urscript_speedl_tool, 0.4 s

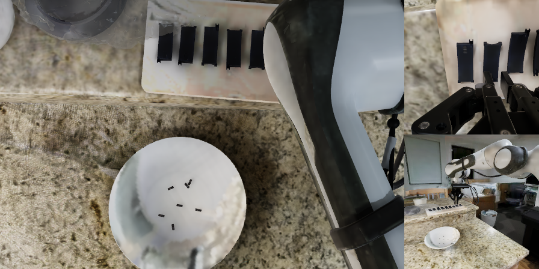R 163 648 211, 0 100 3, -99 -1 14, 17. Camera 803, -1 99 12, 100 1 0

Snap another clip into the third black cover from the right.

speedl(in_tool([0.194, 0.149, -0.031, 0.01, 0.00, 0.64]), a=5)
rq_move(209)
